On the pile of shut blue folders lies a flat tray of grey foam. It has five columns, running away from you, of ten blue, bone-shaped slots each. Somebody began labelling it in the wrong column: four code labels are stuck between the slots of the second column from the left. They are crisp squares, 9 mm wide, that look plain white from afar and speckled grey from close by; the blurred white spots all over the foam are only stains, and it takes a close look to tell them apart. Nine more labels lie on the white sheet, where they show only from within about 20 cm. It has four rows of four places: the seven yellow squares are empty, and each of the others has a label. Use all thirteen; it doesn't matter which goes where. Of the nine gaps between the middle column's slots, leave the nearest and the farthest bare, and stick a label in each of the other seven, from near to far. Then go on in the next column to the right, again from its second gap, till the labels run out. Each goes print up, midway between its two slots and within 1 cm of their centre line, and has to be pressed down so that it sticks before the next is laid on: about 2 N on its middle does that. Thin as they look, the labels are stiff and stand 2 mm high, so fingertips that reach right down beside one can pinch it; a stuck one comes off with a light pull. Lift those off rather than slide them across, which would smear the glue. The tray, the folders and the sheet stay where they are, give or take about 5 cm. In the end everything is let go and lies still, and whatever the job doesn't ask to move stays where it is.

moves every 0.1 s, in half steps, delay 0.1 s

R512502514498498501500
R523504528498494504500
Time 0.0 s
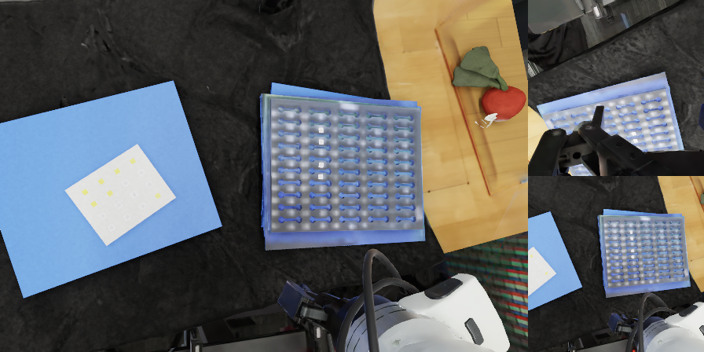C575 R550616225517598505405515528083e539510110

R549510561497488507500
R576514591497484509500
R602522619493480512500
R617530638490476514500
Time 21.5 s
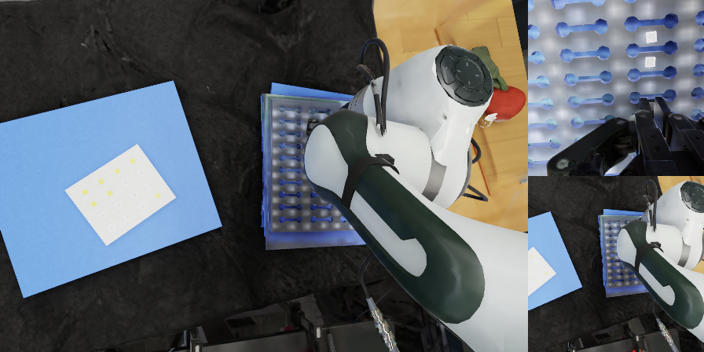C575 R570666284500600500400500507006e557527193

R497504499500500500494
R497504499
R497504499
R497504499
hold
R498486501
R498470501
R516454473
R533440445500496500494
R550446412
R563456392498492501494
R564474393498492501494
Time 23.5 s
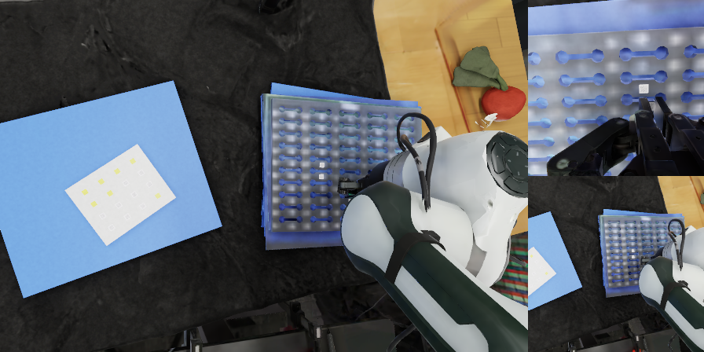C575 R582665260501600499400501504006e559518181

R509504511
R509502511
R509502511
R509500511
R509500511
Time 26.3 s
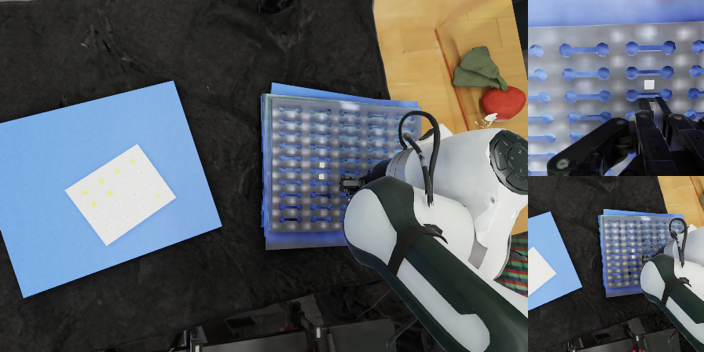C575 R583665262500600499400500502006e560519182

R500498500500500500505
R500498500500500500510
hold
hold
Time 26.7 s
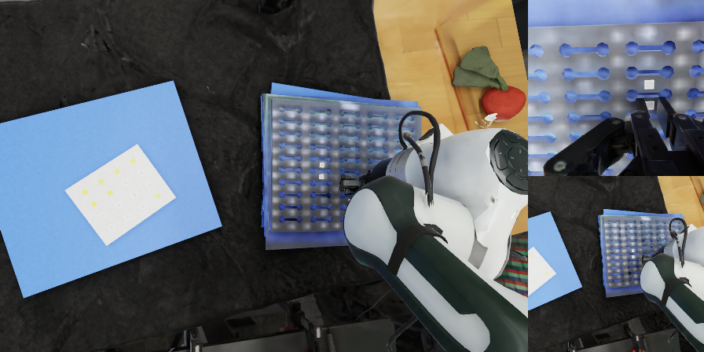C575 R583665262500600499400500502014e560519182

hold
hold
hold
R500498500502500499483
R500498500502500499483
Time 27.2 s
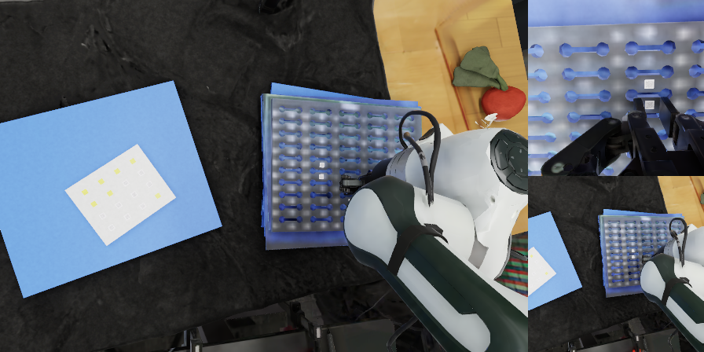C575 R583665262500600499400500502015e560519182

R500500500500500500486
hold
R500506500
R500512500
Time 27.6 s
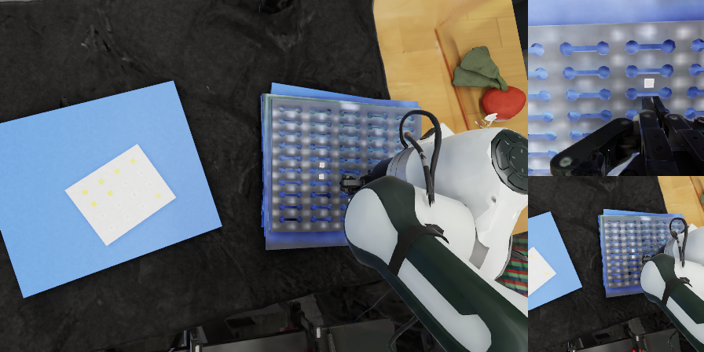C575 R583665262500600499400500502000e560519182

R501516502
R501522502
R501528502
R501532502
R502536503
R503540505
R503542505
R503548505
R500500500
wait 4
R498486501
R497470502
R474460522500504500500
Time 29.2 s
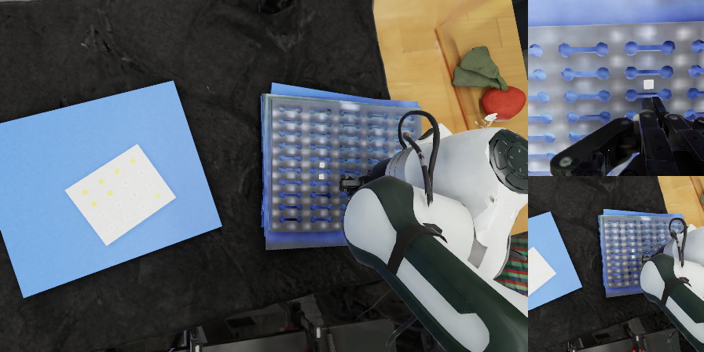C575 R583665262500600499400500502000e560519182

R451456542500506500500
R436468556500508500521
R430486565500510500521
R445512558497510499518
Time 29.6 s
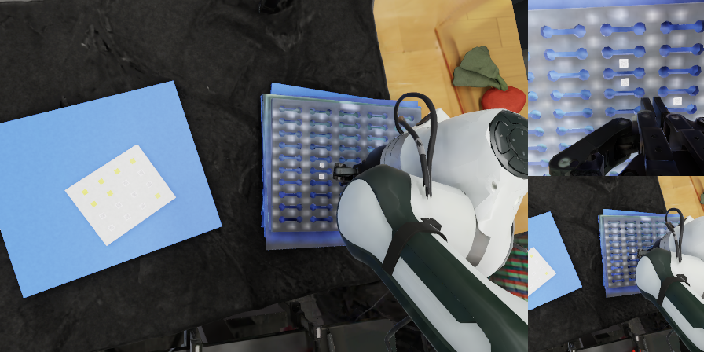C575 R578660266500600500400500503002e558518180

R462532551497510499510
R485546539497506499500
R500552529
R509546525
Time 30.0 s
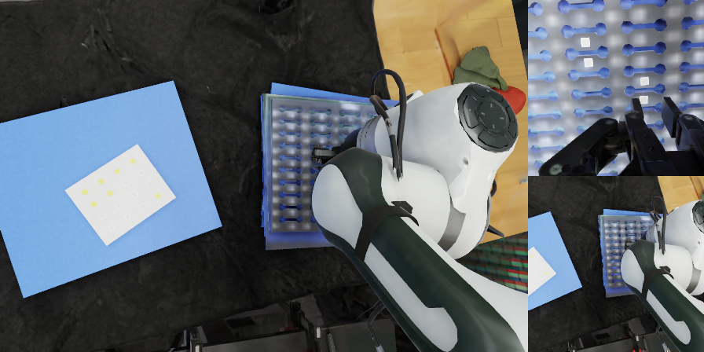C575 R569660272499600500400499506021e556520184

R509538525
R509522518
R508508509
R507506507
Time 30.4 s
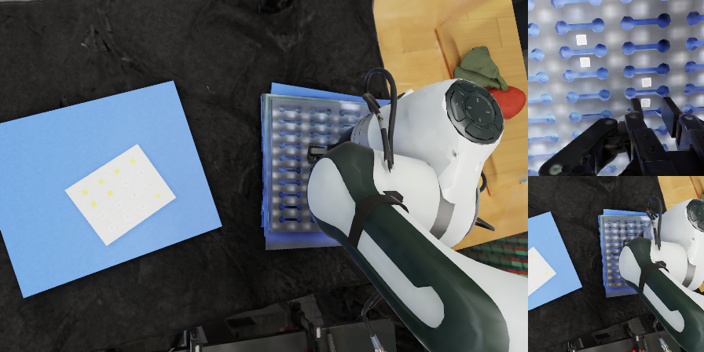C575 R569664273499600499400499506021e556522187

R507506507
R507506507
R507506507
R507506507
R507504507
R507506507
R506506506
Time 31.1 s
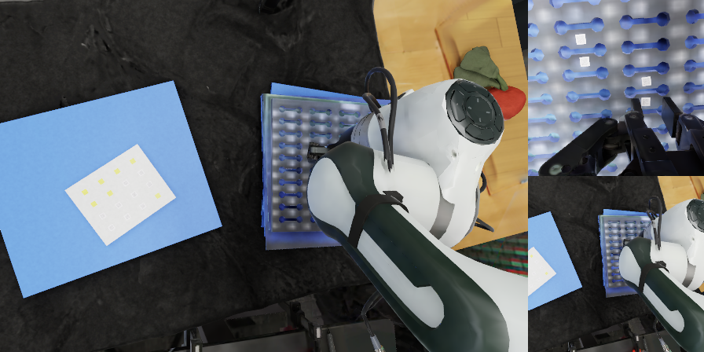C575 R569663274499600499400499507021e556522187

R507506503
R506506501
R506506501
R503504501
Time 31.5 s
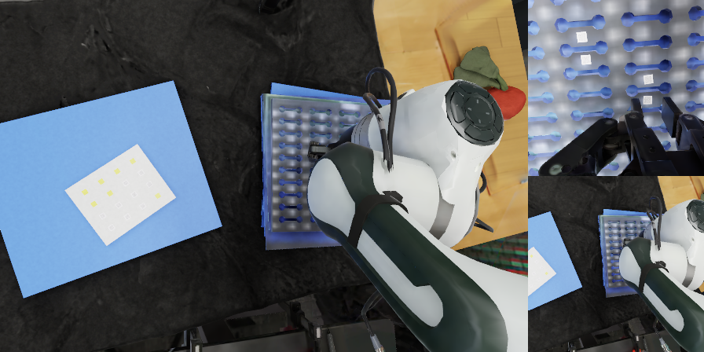C575 R570664274499600500400499508021e556522187

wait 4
R500504500
R500510500
R500512500
R500516500
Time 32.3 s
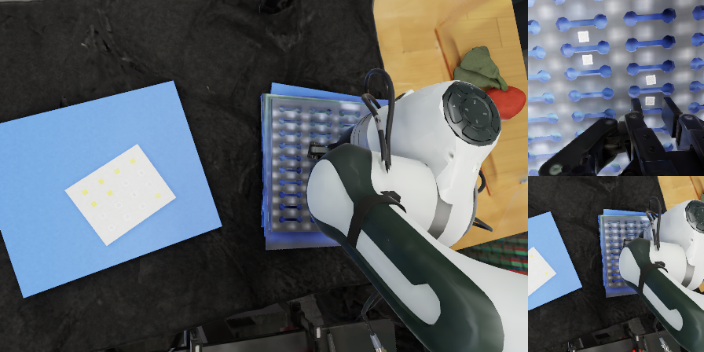C575 R570665274500600500400500507021e556522187

R500520500
R501518502
R501522502
R501528502
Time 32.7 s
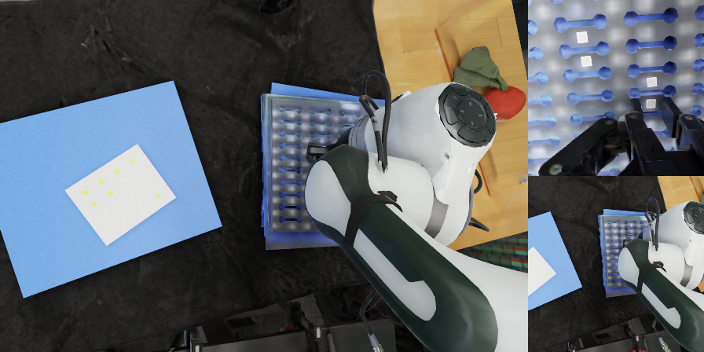C575 R570666274500600500400500507021e557523188

R500500500
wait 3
R500502500500500500493
R500504500500500500493
R500504500500500500480
R497504499500500500486
R497504499500500500488
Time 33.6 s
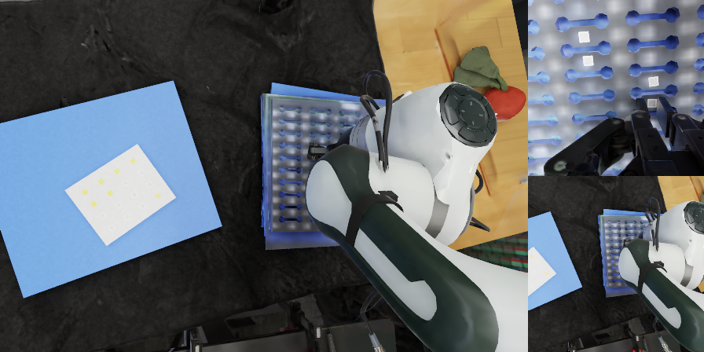C575 R570666274500600500400500507009e557523188

R497504499500500500494
R497504499500500500494
R497504499500500500494
R497504499
R497504499
R497504499
R497504499
R497488499
R497472499
R523458487500496500494
R547446476
R569450467500492500494
R585460454498490501494
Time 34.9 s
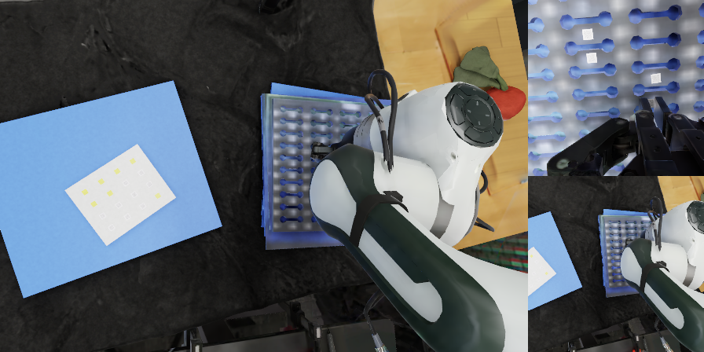C575 R573664274501600501400500507006e557522187

R570482449497490502494
R549498454495490503494
R522504464497492502494
R506504477497494502494
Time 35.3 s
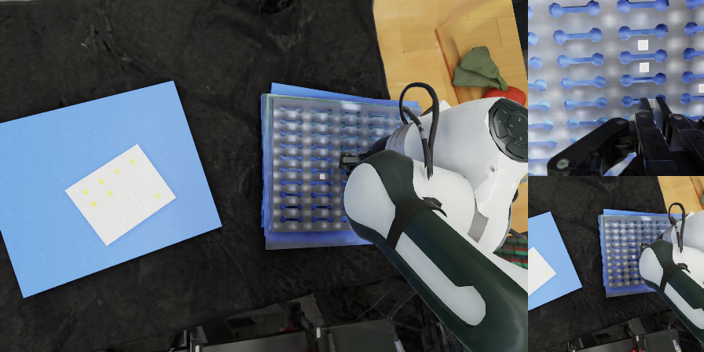C575 R583664270501600500400501505006e560522186

R500502486
R501500490
R503496493
R503492493
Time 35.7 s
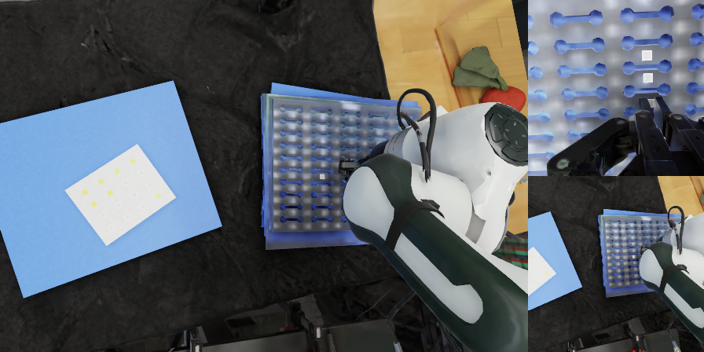C575 R584666269500600499400500505006e561522186

R503492493
R503492493
R503492493
R503492493
R503492493
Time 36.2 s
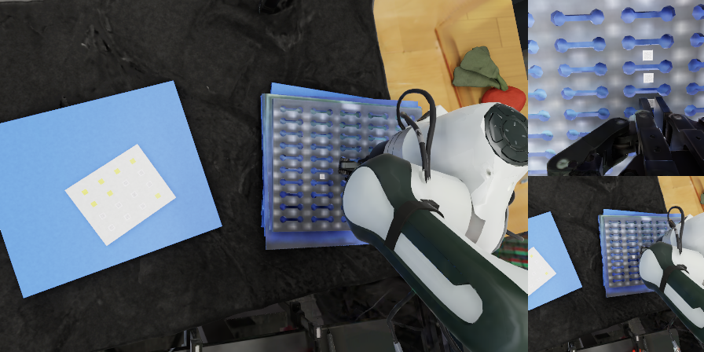C575 R584666269500600499400500503006e561522186

R503492493
R503492493
R501492494
R499492496
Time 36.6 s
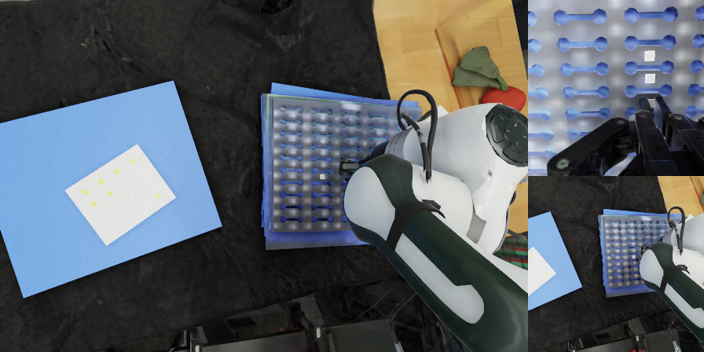C575 R584666268500600499400500502006e561522186

R496494498
R494496499
R494498502
R494498502
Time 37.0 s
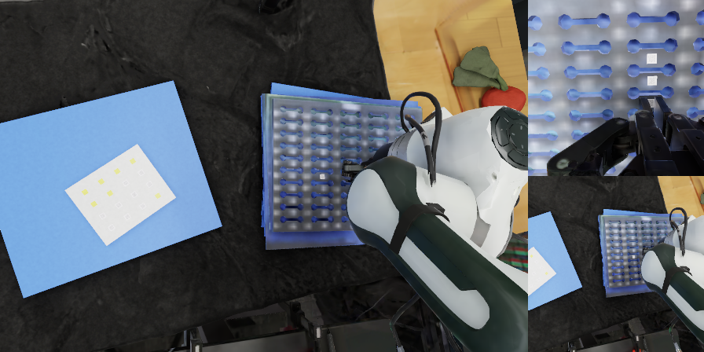C575 R585665268500600499400500502006e561521185

R494500502
R494500502
R494500502
R496500501
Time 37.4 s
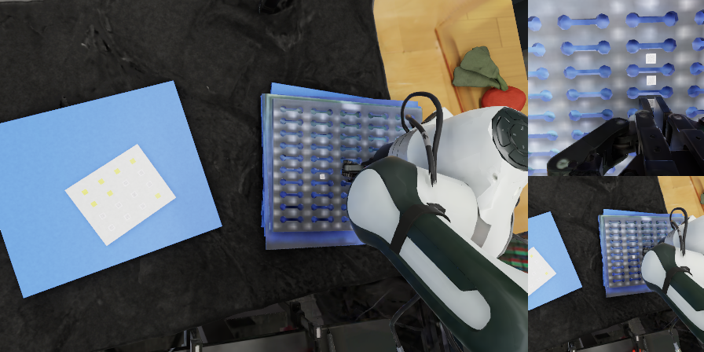C575 R584665268500600499400500503006e561521185

hold
hold
hold
hold
R500500500500500500514
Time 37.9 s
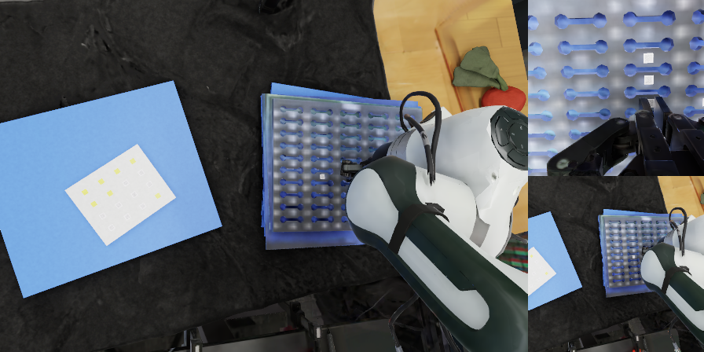C575 R584665268500600499400500503006e561521185

R500500500500500500505
R500500500500500500510
hold
hold
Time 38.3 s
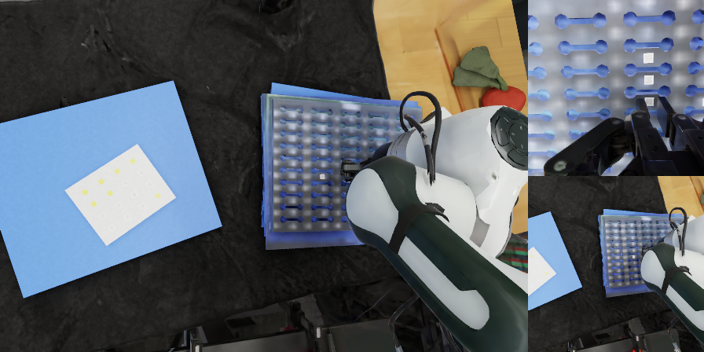C575 R584665268500600499400500503014e561521185

hold
hold
hold
R500500500500500500484
R500500500500500500484
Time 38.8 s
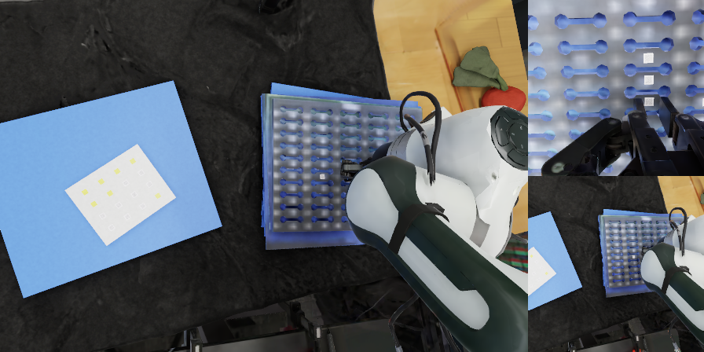C575 R584665268500600499400500503015e561521185

R500500500500500500486
hold
R501506502
R501512502
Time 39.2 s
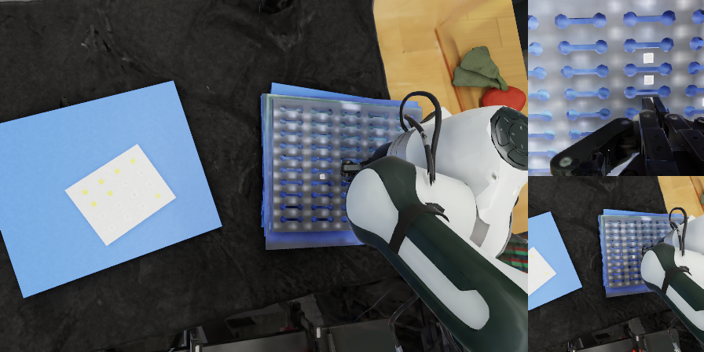C575 R584665268500600499400500503000e561521185

R501516502
R502522503
R503526505
R503528508
R503532508
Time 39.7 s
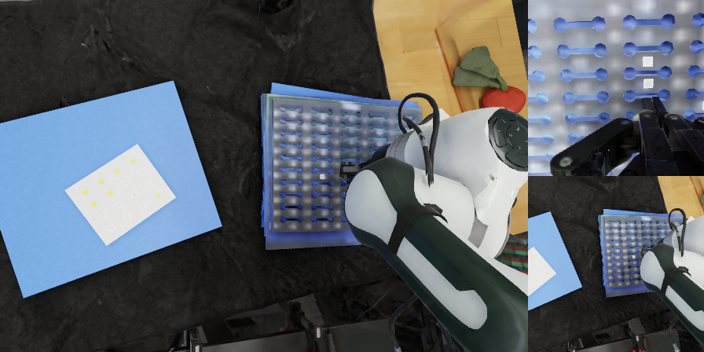C575 R584666267500600499400500503000e561521185

R503538508
R503542508
R500500500
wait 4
R500488500
R497472499
R473464503500498500500
R448458505500494500500
R430470503498494501521
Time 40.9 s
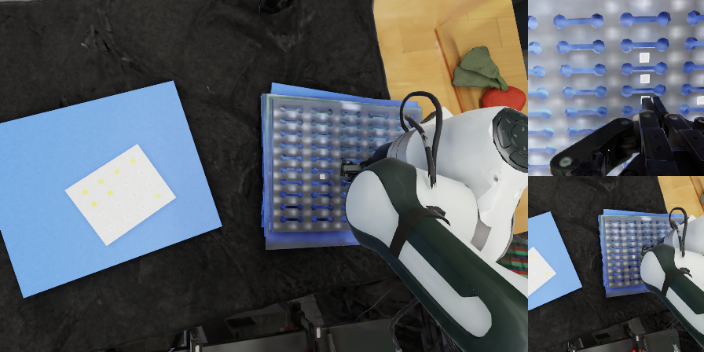C575 R582663268500600500400500501000e560520184

R425484502497494499521
R440506499497498499518
R460522500496500498510
R482528502
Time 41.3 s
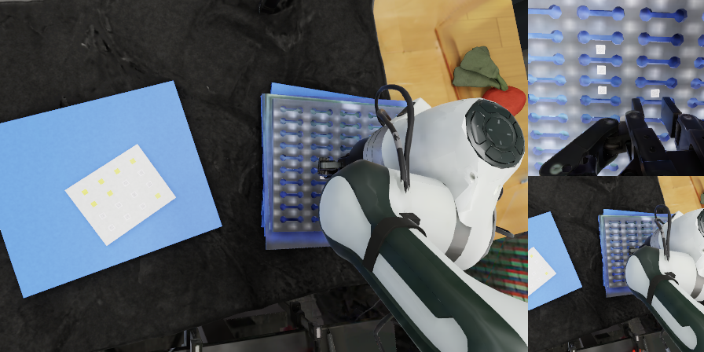C575 R571661269499600501400499496020e557519182

R500530507
R509530513
R511530517
R510520512
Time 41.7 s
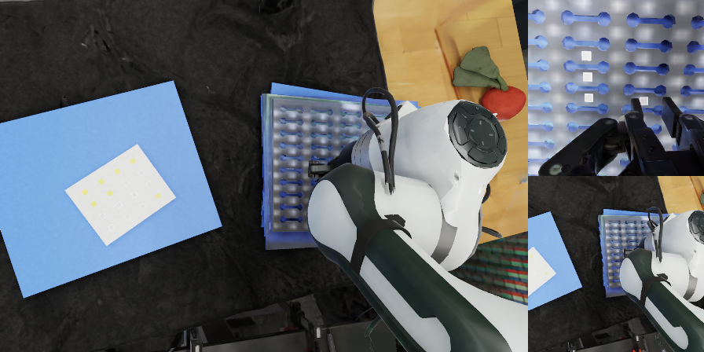C575 R569663268499600499400499496021e556519183

R510508508
R510504508
R510504508
R510504508
R510504508
R510504508
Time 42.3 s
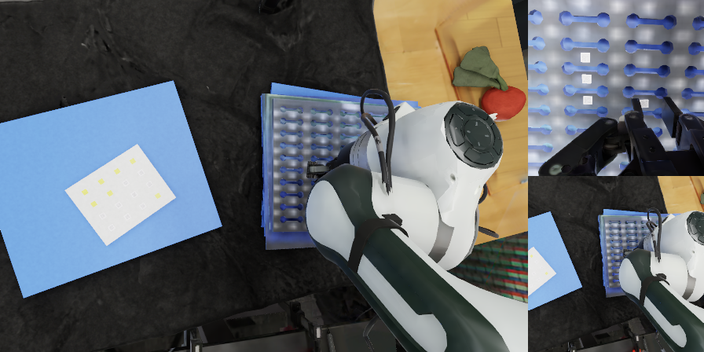C575 R569664268499600499400499496021e556519184

R510504508
R509504506
R509504506
R506506506
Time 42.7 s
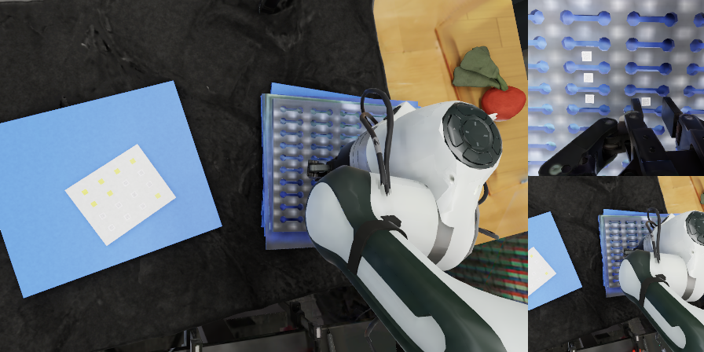C575 R569664268500600500400500498021e556520184

R503506505
R503504505
R501504504
R501502504
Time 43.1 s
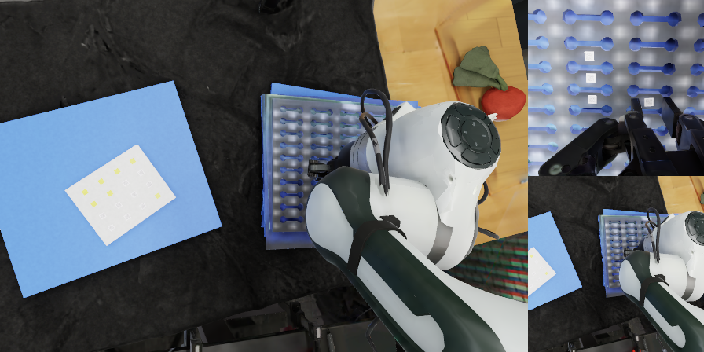C575 R570664268501600500400501498021e556520184

hold
hold
hold
hold
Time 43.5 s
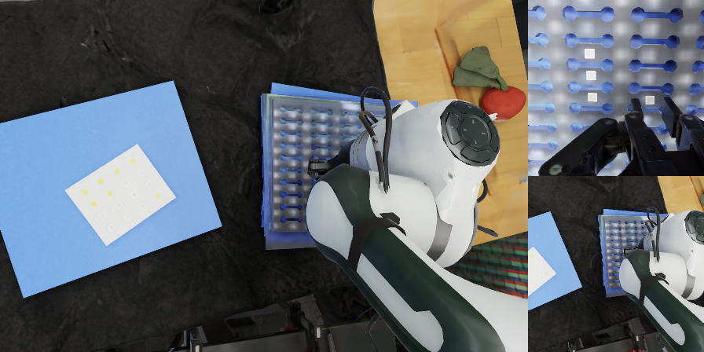C575 R570664269501600500400501498021e557520185

hold
R499504498
R499510498
R500512500
R500516500
R501518502
R501518502
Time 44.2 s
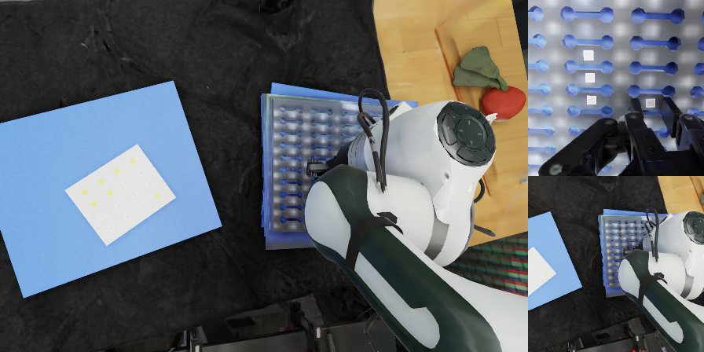C575 R570666268500600499400500498021e557521185

R500500500
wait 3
R500502500500500500493
R500504500500500500493
R500504500500500500481
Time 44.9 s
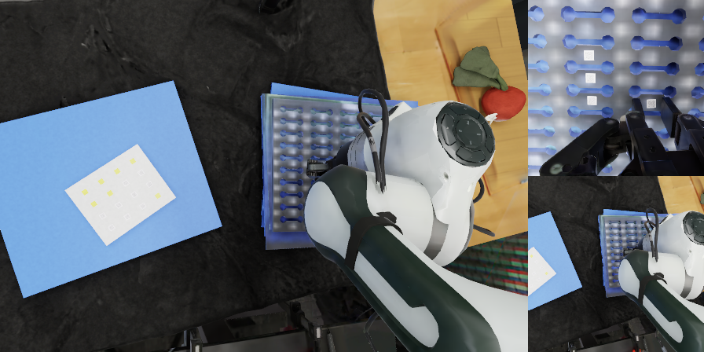C575 R570666268501600499400500497019e557521185

R497504499500500500486
R497504499500500500488
R497504499500500500494
R497504499500500500494
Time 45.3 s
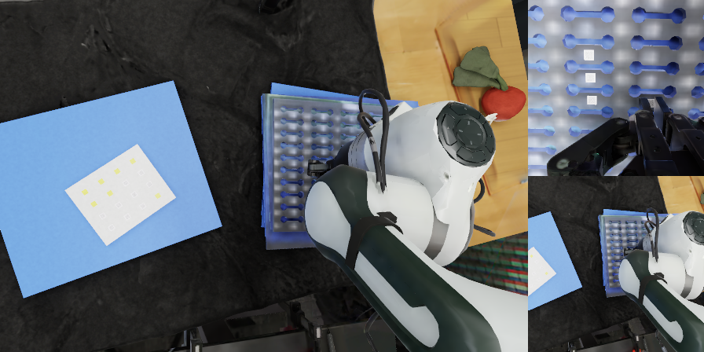C575 R570666269501600499400501497006e557521185

R497504499500500500494
R497504499
R497504499
R497504499
R497504499
R497488499
R497470499
R524458508500502500494
R551446516501506502494
R574452521499508503494
R586462518497508502494
R570484509495504503494
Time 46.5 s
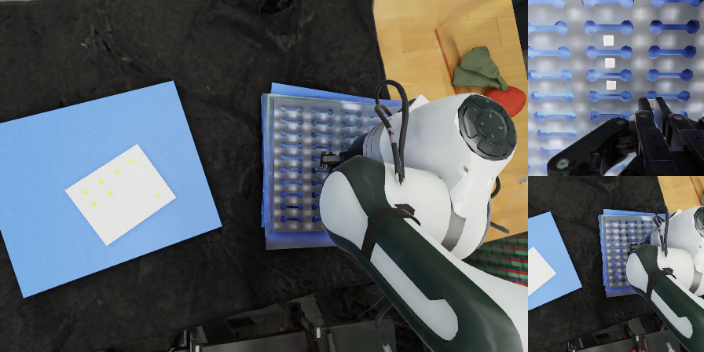C575 R577663272502600502400502501006e558521185

R549506506496502505494
R523518502494500506494
R508518502494498506494
R502510503496498505494
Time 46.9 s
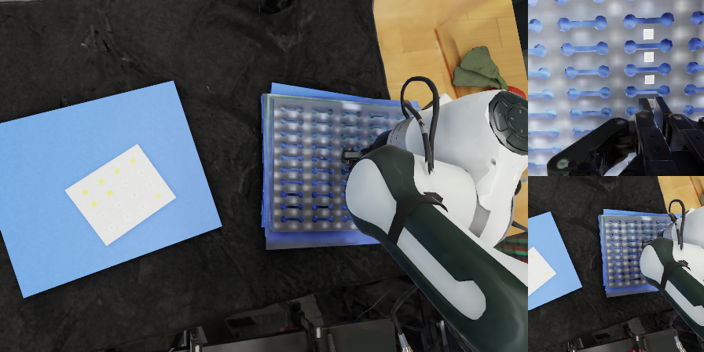C575 R584664273502600501400502504006e561523187

R501502504498496504494
R501494504
R499492503
R499492503
R499492503
R499492503
R499492503
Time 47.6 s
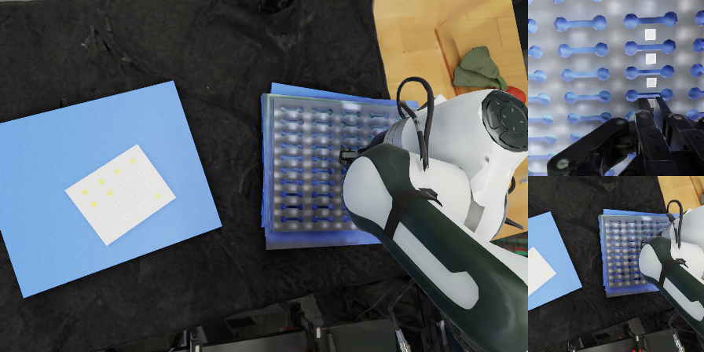C575 R584666273502600500400502503006e561524188

R499492503
R501492502
R499492498
R499494496
